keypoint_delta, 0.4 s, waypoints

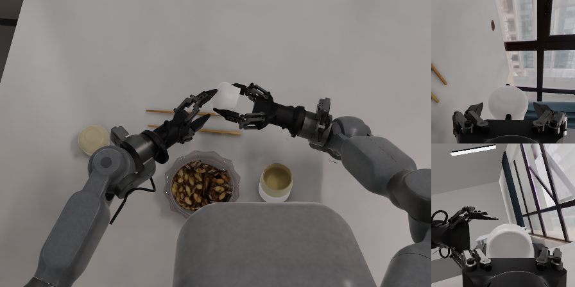R 11 1166 649, -96 -13 25, 21 22 95, 75. L -9 1159 631, 68 26 69, 18 -97 19, 89. Camera 1373, 0 91 42, 100 0 0

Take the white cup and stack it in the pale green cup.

R544472501509598520492572444 L448482455508516498477518501
